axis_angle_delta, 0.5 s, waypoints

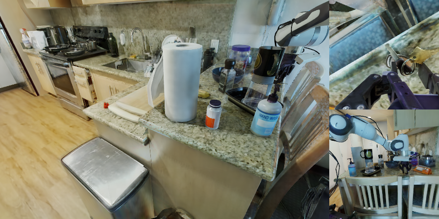R 567 -456 22, 6 -6 -100, 26 97 -4, 37. Camera 263 586 383, 69 -50 -53, -60 -80 -2

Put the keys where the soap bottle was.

position: 0.6 0.1 -0.2; rotation: 0.23 -0.97 0.09 1.8; gripper: 6.9
